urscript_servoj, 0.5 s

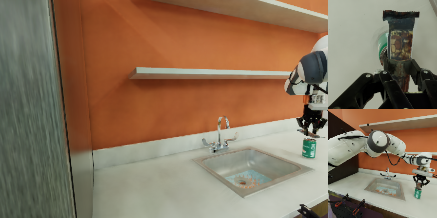R joints -45 54 -17 -60 15 112 -29, 447 -629 140, 0 1 -100, 56 83 1, 32. Camera -45 457 415, 92 -38 -13, -38 -92 -3
servoj([-0.7837, 0.9424, -0.2949, -1.0532, 0.2689, 1.9553, -0.5066])
rq_move(158)

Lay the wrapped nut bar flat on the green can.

servoj([-0.7805, 0.9611, -0.2929, -1.0785, 0.2702, 2.0033, -0.5103])
rq_move(254)
